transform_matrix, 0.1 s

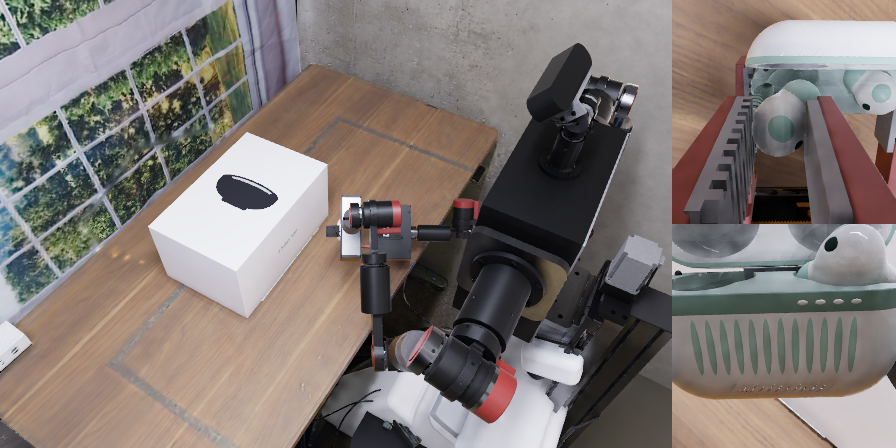R 417 -39 80, 86 51 0, 44 -74 50, 60. L 395 4 123, 29 -43 -86, 44 -74 52, 14. Camera -28 759 1190, 34 -55 -76, -85 -52 0
right matrix: -0.259 0.438 0.861 0.417 0.432 -0.744 0.509 -0.039 0.864 0.504 0.003 0.080; gripper: 0.060
left matrix: 0.852 0.437 0.288 0.395 0.522 -0.736 -0.431 0.004 0.024 0.518 -0.855 0.123; gripper: 0.014

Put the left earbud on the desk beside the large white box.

right matrix: -0.253 0.433 0.865 0.419 0.430 -0.751 0.501 -0.042 0.867 0.499 0.003 0.081; gripper: 0.019
left matrix: 0.852 0.439 0.287 0.388 0.524 -0.732 -0.436 0.015 0.018 0.522 -0.853 0.116; gripper: 0.009
